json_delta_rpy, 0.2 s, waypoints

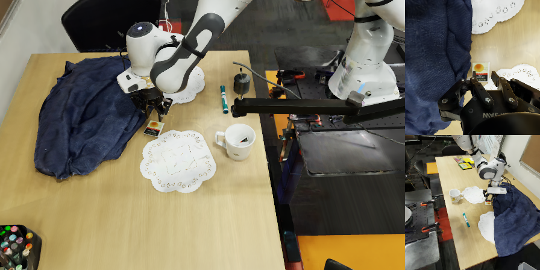R 658 31 54, 0 0 -100, -94 33 0, 43. Camera 543 844 951, -4 -63 -78, -100 6 0

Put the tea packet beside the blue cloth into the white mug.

{"arm": {"position": {"x": 1.6, "y": 1.5, "z": -0.4}, "rotation": {"roll": 0.2, "pitch": -0.3, "yaw": 0.1}}}
